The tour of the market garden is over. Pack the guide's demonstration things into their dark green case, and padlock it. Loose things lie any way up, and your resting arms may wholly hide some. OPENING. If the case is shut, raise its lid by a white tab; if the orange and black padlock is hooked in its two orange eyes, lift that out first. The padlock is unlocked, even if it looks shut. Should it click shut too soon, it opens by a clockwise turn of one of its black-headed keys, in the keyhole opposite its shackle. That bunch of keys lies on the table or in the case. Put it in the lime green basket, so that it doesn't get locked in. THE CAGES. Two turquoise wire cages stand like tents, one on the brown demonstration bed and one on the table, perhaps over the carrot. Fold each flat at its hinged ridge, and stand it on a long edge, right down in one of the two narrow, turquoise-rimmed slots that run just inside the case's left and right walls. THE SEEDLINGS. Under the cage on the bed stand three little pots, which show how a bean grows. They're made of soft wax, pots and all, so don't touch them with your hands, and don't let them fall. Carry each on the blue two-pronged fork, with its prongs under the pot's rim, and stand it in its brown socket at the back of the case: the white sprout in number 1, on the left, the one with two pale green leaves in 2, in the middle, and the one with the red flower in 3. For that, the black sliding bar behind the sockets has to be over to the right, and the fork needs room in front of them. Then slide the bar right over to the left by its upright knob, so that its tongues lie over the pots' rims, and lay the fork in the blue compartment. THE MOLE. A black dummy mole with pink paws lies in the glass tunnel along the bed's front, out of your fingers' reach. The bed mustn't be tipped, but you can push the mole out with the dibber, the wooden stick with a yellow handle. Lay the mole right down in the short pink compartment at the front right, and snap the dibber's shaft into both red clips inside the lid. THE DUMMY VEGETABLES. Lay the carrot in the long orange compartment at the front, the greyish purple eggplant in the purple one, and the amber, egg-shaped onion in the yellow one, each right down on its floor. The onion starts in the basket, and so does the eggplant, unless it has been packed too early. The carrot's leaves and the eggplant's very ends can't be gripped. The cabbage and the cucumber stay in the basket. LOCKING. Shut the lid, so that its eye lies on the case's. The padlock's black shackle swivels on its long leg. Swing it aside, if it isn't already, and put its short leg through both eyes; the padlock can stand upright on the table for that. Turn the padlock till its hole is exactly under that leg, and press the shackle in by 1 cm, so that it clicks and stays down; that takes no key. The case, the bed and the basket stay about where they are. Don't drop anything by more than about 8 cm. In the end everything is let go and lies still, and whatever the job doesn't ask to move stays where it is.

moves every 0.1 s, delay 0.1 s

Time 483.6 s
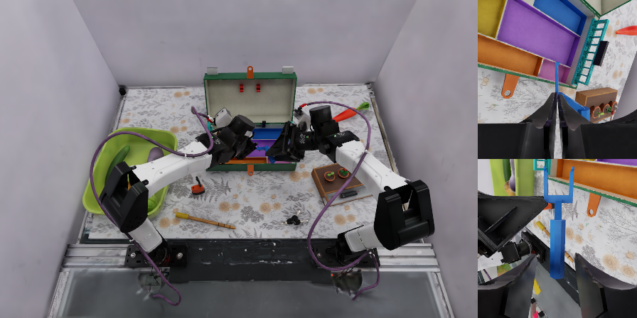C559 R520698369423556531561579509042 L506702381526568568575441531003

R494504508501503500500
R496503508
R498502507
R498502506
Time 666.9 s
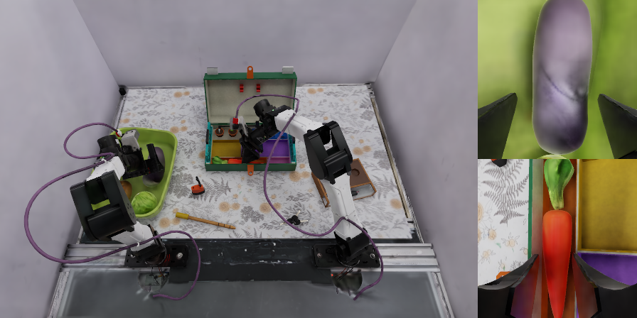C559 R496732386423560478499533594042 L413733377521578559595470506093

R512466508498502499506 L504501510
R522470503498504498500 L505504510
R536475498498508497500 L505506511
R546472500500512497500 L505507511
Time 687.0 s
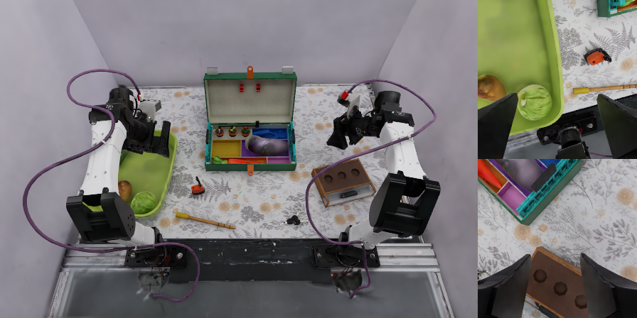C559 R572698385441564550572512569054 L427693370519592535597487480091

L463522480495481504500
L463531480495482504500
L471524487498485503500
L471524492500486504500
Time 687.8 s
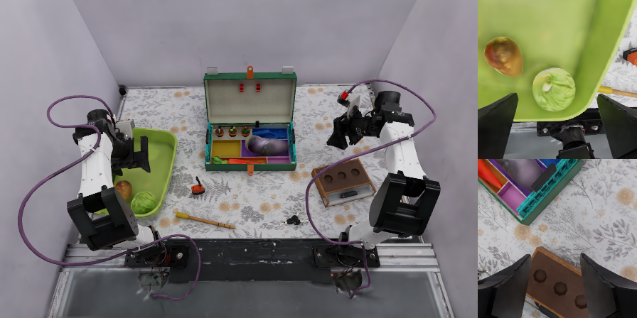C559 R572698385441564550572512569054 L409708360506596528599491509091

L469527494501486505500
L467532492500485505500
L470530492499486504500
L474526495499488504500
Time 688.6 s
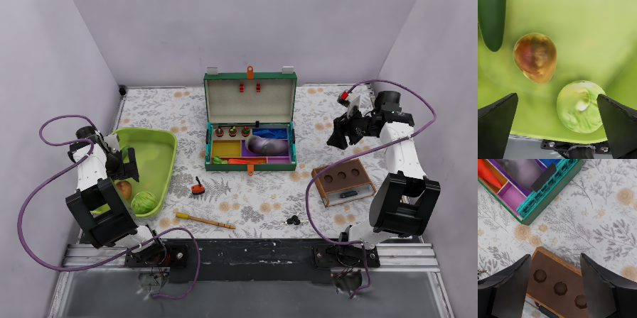C559 R572698385441564550572512569054 L396720357497596526596496526091

L487515495499492502500
L489515494499492502500
L490515493498492502500
L490515493498492501500
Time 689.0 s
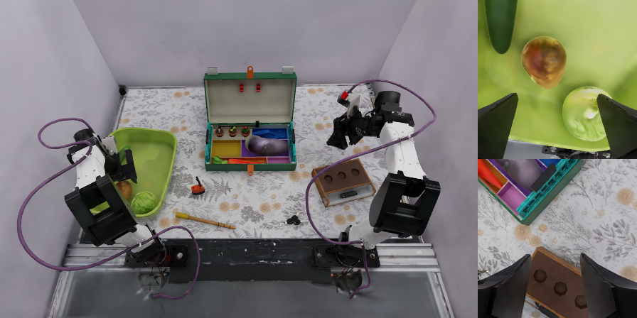C559 R572698385441564550572512569054 L393723357495596526596497529091

L491513494498493501500
L493511494499494501500
L495509494499495501500
L496508494499495501500
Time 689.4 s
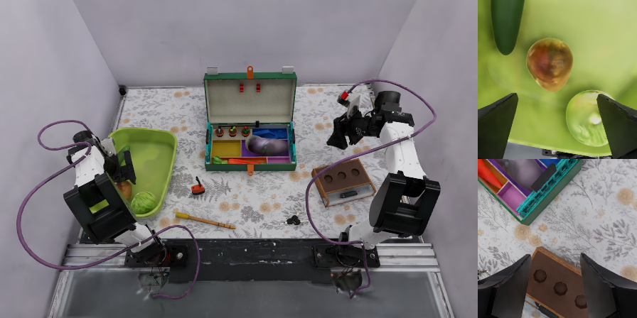C559 R572698385441564550572512569054 L392725356493597525595498532091

L496507494499495501500
L497507494499495501500
L497506495499496500500
L498503497
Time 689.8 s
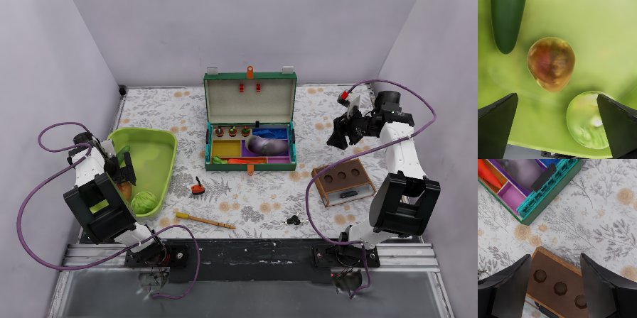C559 R572698385441564550572512569054 L391726355493597524594499534091

hold
hold
hold
hold
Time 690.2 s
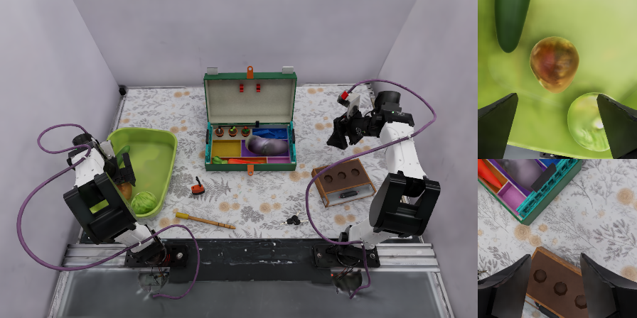C559 R572698385441564550572512569054 L391727355492597524593499536091

L500502500501505504500
L500504500501510508500
L499505500501516513500
L496501503503520518500
L495497507504519517500
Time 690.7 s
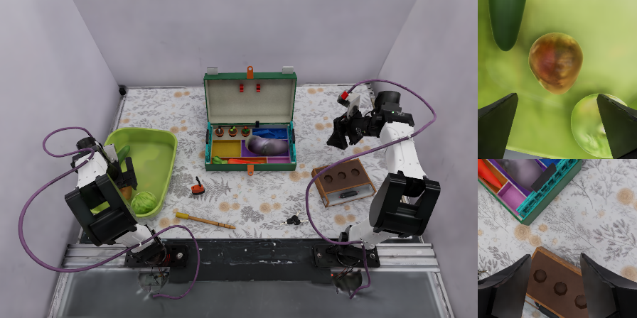C559 R572698385441564550572512569054 L391730353489597523595503531091

L494495508504516514500
L493494509503512510500
L495495507502509507500
L496502508502508506500
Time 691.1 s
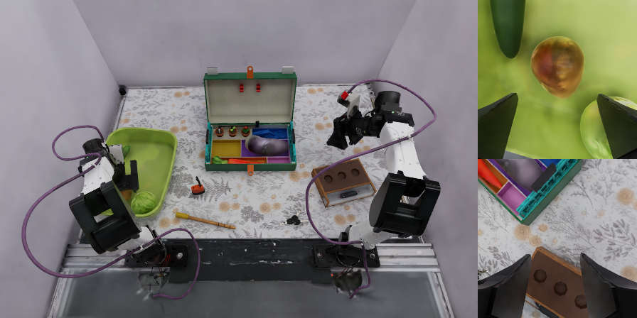C559 R572698385441564550572512569054 L390730353482595527597513520091

L496507509502507505500
L496510510502507505500
L496507510501506504500
L497504510501506503500
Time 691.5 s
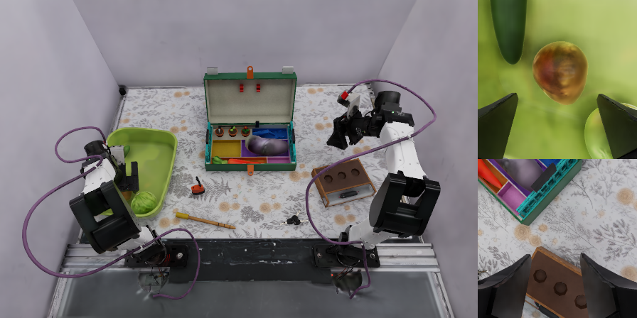C559 R572698385441564550572512569054 L389732354480594529597515518091

L498502508500505502500
L499501507500505502500
L500503506500505502500
L499505506500505502500
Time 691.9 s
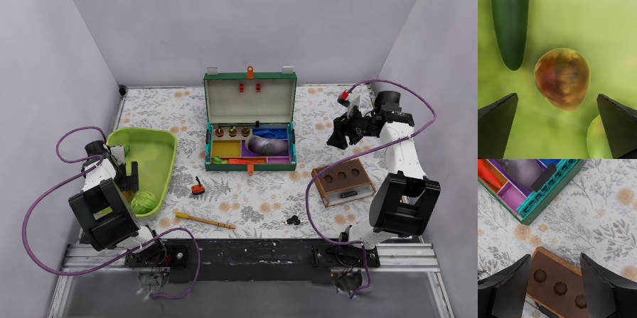C559 R572698385441564550572512569054 L388733355479593529597516517091

L499507507500505502500
L499509507499505501500
L499509507500504501500
L499509507500504502500
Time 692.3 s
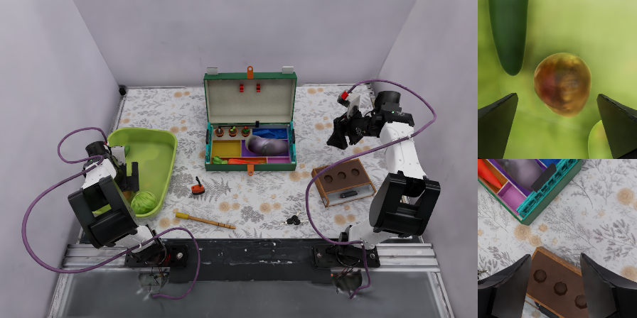C559 R572698385441564550572512569054 L388735356479593529597516517091

L499505506500504502500
L500503506500504502500
L500501505500504502500
L500500505500504502500
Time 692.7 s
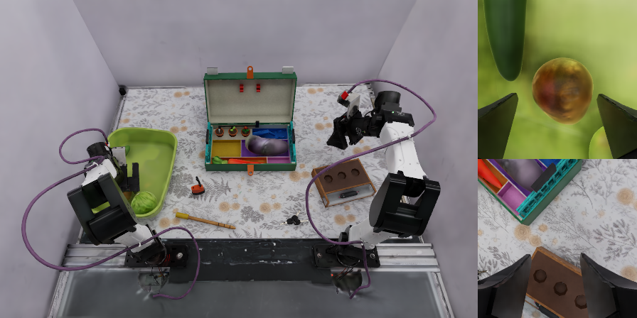C559 R572698385441564550572512569054 L388737356479593529597516517091

L501500504500504501500
L501500504500505501500
L501500503500504501500
L501500502500503501500
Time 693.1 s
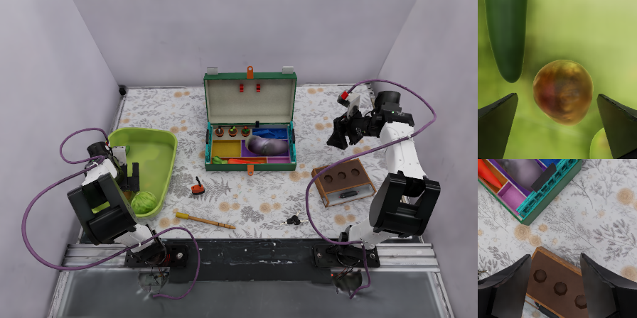C559 R572698385441564550572512569054 L387737357479593530597517516091

hold
hold
hold
hold
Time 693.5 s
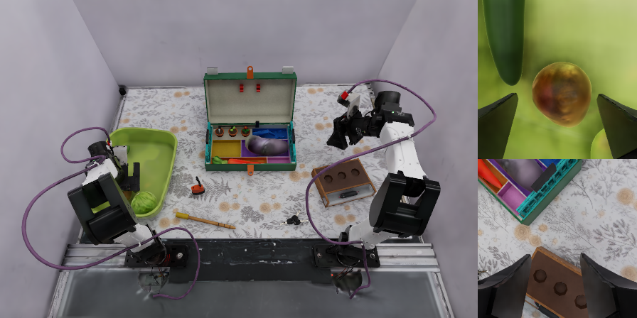C559 R572698385441564550572512569054 L388737357479593531597518513091

L500501500500500499460
L500500500500500499460
L500500500500500500460
L500500500500499500460
